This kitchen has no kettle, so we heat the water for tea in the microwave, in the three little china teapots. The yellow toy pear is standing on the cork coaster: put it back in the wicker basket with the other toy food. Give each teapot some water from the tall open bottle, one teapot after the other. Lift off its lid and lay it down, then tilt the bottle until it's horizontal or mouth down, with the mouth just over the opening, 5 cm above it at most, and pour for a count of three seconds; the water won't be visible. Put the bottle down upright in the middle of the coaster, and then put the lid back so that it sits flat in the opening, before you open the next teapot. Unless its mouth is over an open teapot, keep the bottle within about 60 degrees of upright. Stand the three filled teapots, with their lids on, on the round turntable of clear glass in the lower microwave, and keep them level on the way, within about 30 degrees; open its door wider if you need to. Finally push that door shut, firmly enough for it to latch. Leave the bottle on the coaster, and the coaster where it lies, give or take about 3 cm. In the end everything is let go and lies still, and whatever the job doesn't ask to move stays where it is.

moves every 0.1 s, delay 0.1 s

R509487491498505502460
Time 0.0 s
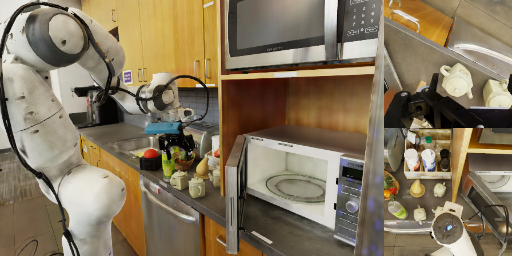C511 R485579482513599508411508545086e423478377

R517474481496511504460
R529459468495518506460
R538447460494523507460
R542443454495526508460
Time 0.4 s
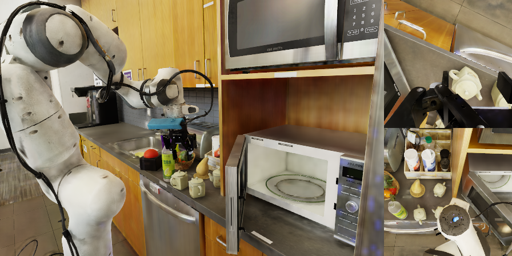C511 R490574477510599503416507553059e423478377

R543445451496527509460
R539454455497525508460
R533463460498523507465
R528470465498521506474
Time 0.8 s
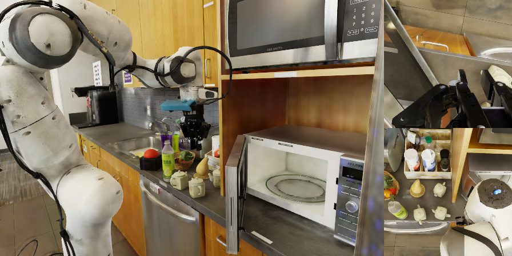C511 R503559463503600498431504572021e423478375

R519479476498515505484
R520482477499515504493
R523483475499516504500
R528483470499518505500
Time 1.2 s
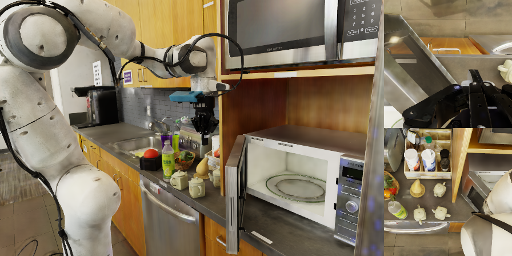C511 R510554454499600497443502582000e423478375

R524485475499515504500
R526487474499515504500
R527488473499516504500
R530488468499517504500
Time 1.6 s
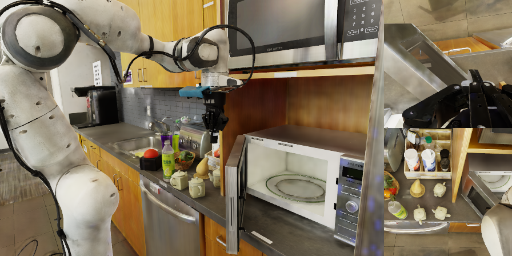C511 R517550446497600497455501589000e424478376

R525490473499514503500
R526491472499515502500
R527492471499516502500
R531493466499518502500
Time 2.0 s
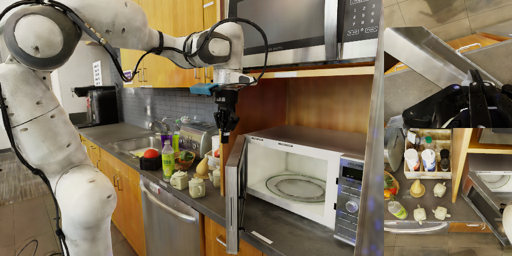C511 R525548437495600499468500595000e426477377

R526494471499514502500
R527496470499515501500
R528498469499515501500
R532499465498517500500
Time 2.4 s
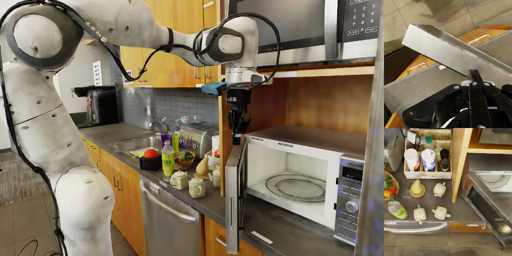C511 R533548428494600500482499598000e428477378

R528499471498514500500
R525510476498512500500
R522518482498509499500
R519523485498508499500
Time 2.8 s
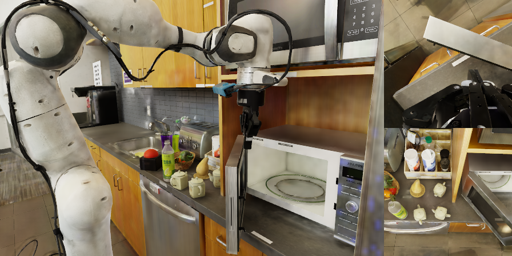C511 R539549420494600501494499600000e431477379

R516524486499507499500
R511522489499505499500
R507519492499504499500
R504515495499503499500
